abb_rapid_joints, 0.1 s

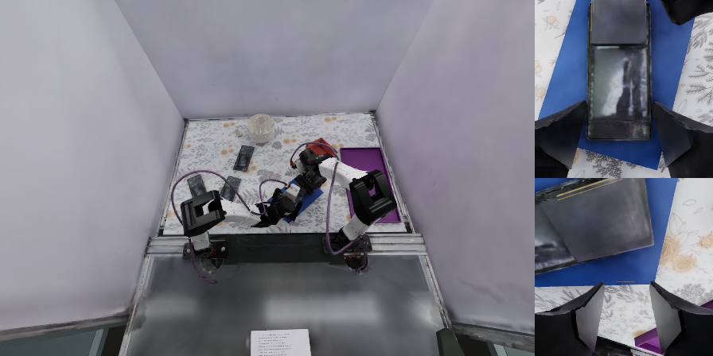R joints 25 93 56 -43 -1 -15, 251 -192 43, 16 8 -98, 65 -76 4, 51. L joints -74 104 47 14 -30 -24, 189 -73 27, 66 -47 -59, -58 -81 -1, 76. Camera -179 -20 952, 49 4 -87, -3 -100 -6
T_ROB_R: MoveAbsJ [25.3,92.5,56.2,-43.5,-0.9,-15.3], vmax, fine, tool0;
T_ROB_R: g_MoveTo 51.5;
T_ROB_L: MoveAbsJ [-73.7,103.6,47.2,13.8,-29.8,-24.0], vmax, fine, tool0;
T_ROB_L: g_MoveTo 76.1;

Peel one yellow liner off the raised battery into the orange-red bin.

T_ROB_R: MoveAbsJ [21.2,94.1,67.6,-53.9,-1.4,-16.8], vmax, fine, tool0;
T_ROB_R: g_MoveTo 47.3;
T_ROB_L: MoveAbsJ [-73.6,103.6,47.8,11.8,-29.2,-24.1], vmax, fine, tool0;
T_ROB_L: g_MoveTo 55.6;
